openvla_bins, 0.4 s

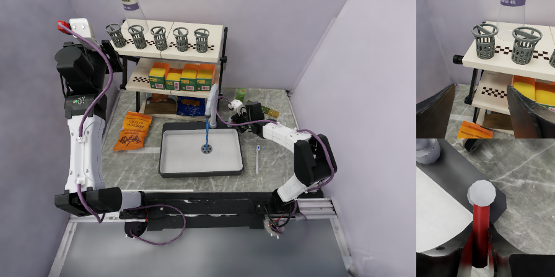R 148 -71 937, -46 -20 87, 73 -64 24, 16. L -346 -286 584, -13 -90 42, 99 -10 9, 69. Camera 864, 2 -51 -86

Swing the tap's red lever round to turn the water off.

132 120 132 128 91 68 0 128 128 128 128 128 128 205
